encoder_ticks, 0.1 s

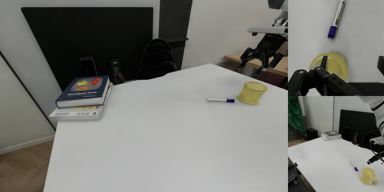R joints -14 36 -17 -101 37 120 52, 570 -230 138, 4 40 -91, 97 -24 -6, 84. Camera 298 447 377, 75 -33 -58, -42 -91 -2
1885,2456,1854,894,2473,3410,2639,84

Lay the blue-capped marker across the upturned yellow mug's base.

2095,2370,1796,694,2382,3642,2923,89
